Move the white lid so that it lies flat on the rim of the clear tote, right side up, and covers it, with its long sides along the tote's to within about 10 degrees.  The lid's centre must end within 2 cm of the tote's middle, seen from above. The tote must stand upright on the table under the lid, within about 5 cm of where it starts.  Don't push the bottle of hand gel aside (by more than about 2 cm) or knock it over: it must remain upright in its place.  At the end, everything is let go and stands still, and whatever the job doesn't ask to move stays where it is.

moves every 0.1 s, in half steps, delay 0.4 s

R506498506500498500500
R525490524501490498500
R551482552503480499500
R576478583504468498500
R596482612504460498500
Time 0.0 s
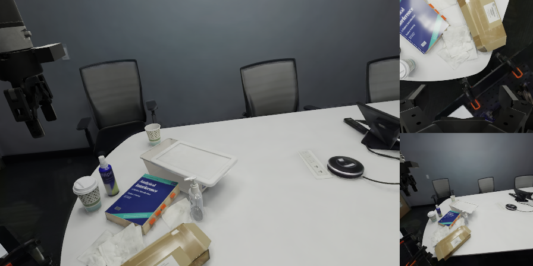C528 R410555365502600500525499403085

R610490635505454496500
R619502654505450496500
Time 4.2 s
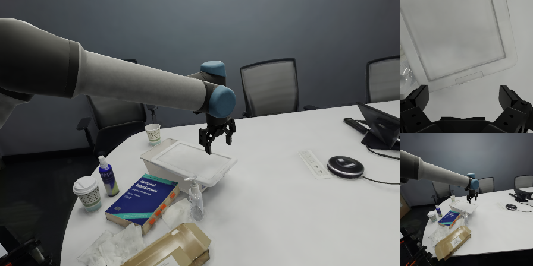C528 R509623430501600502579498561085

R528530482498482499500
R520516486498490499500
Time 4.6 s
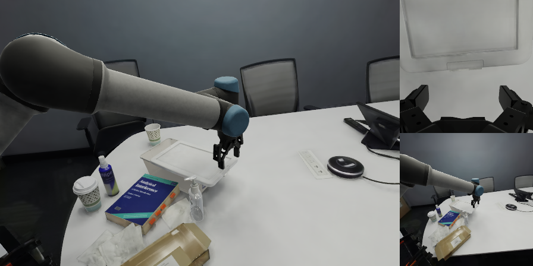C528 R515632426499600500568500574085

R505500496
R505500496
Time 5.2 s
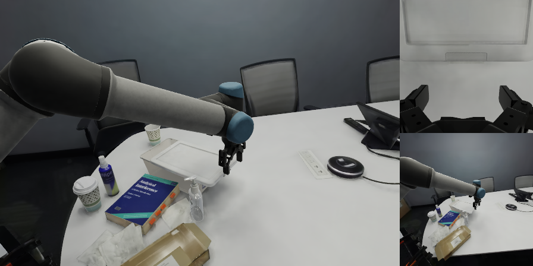C528 R518635424499600500563501578085

hold
R501510503
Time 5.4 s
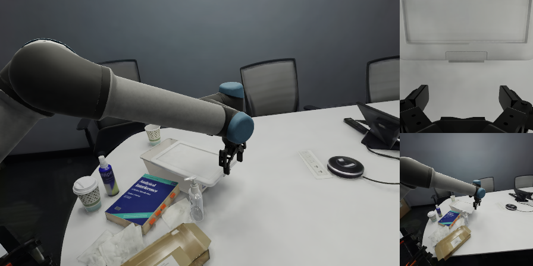C528 R518635423500600500563501578085

R502522504503498499500
R501532505
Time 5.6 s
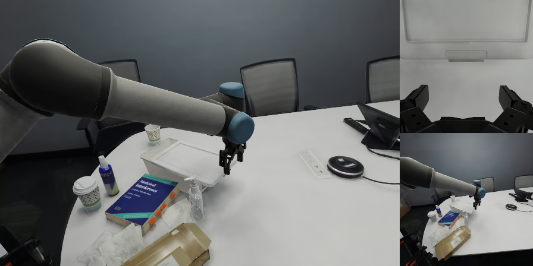C528 R518635423500600499563501578085

R500528504
R495530504
R491530506
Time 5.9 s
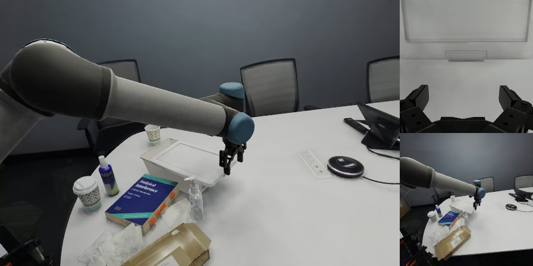C528 R518636424500600500563500578085

R490530508
R483524513
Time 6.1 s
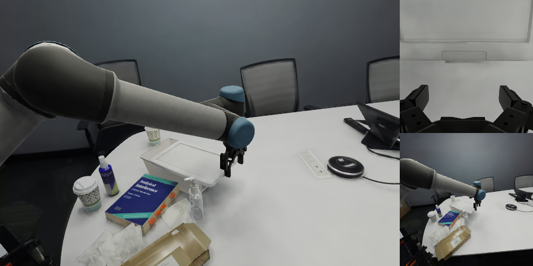C528 R519640424500600501562499578085

R476520516
R470514522
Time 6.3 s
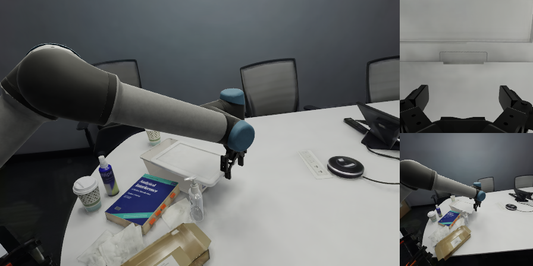C528 R519641424500600501562499578085

R471508525
R477504519
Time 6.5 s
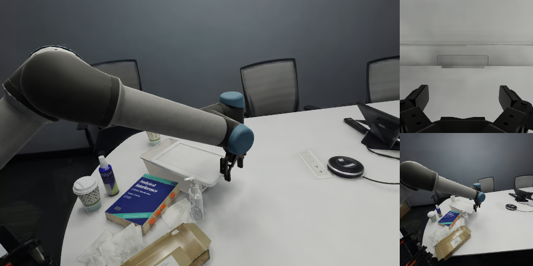C528 R518644425500600501562499578085

R477502519
R476502520
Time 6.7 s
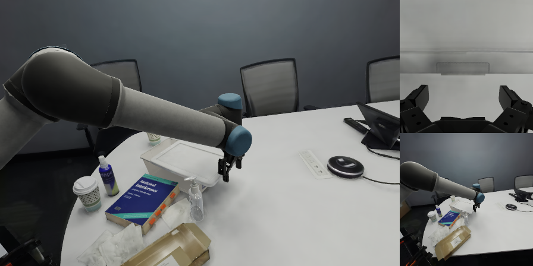C528 R517645426500600501562499578085

R479500520
R479500520500498500500
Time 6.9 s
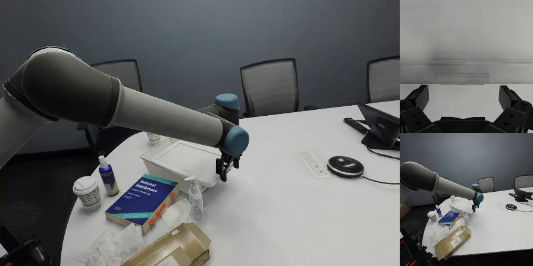C528 R515645428500600501562499578085

R478498522
R479498520
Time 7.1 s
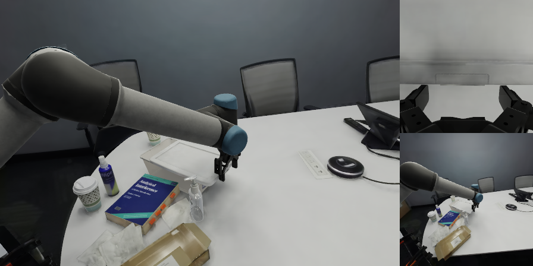C528 R513646429500600501562499578085

R479498520
R478498522500498500500
